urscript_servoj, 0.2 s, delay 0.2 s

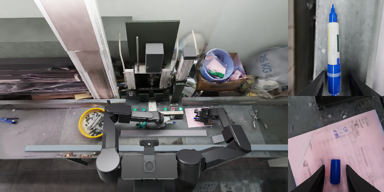R joints -44 67 56 -72 -39 69 20, 386 -401 16, 12 48 -87, 97 -26 0, 33. L joints 68 -7 -100 94 69 7 -59, 342 -129 18, 4 -35 -94, -100 -10 0, 36. Camera -89 24 1266, 48 0 -88, -1 -100 0
servoj([-0.7713, 1.1637, 0.9830, -1.2547, -0.6774, 1.1958, 0.3527]) # right
rq_move(171) # right
servoj([1.1938, -0.1229, -1.7380, 1.6448, 1.1958, 0.1137, -1.0372]) # left
rq_move(162) # left

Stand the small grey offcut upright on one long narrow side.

servoj([-0.8175, 1.2356, 0.9708, -1.2915, -0.6883, 1.2920, 0.3533]) # right
rq_move(69) # right
servoj([1.2264, -0.1351, -1.6733, 1.7746, 1.1887, 0.2184, -1.0434]) # left
rq_move(66) # left
